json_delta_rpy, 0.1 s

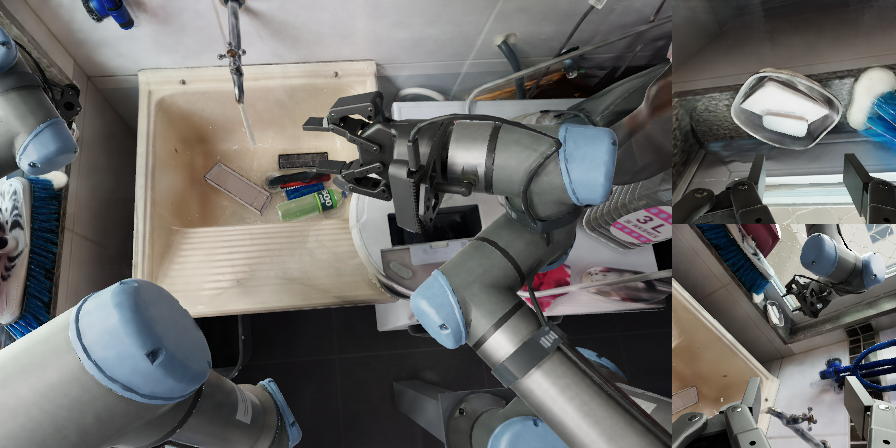R 438 32 469, 32 85 -42, 53 21 82, 59. L 626 556 220, 15 36 -92, -98 18 -9, 55. Camera 189 47 980, 27 -6 -96, -7 -100 4

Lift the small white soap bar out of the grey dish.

{"left": {"position": {"x": 4.7, "y": 1.3, "z": -7.2}, "rotation": {"roll": 0.7, "pitch": 1.1, "yaw": -1.8}}}
